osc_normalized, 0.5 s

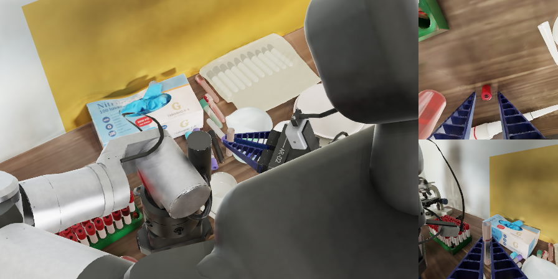R 351 -21 173, 74 67 0, 67 -74 0, 11. L 259 125 18, 0 0 -100, -18 -98 0, 37. Camera -130 260 977, 51 -26 -82, -45 -89 0

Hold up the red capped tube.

[0.000, 0.000, 0.000, 0.000, 0.000, 0.000, 1.00, -0.002, -0.003, 0.000, 0.000, 0.000, 0.000, 1.00]
